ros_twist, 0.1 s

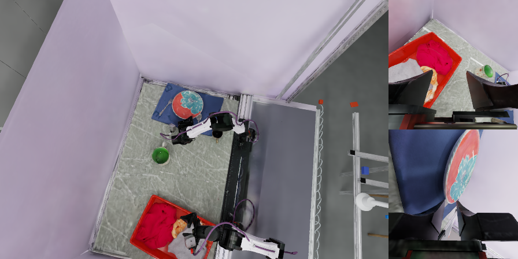R 359 -318 50, 27 -80 -53, 18 -50 85, 31. L 261 310 285, 93 20 -31, 32 -86 40, 87. Camera 238 148 1460, 6 -27 -96, -98 -20 0

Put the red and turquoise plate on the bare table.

right_twist: {linear: {x: 0.022, y: -0.053, z: -0.041}, angular: {x: 0.00, y: 0.00, z: 0.00}}
right_gripper: {position: 0.031}
left_twist: {linear: {x: 0.000, y: 0.000, z: 0.000}, angular: {x: 0.00, y: 0.00, z: 0.00}}
left_gripper: {position: 0.087}
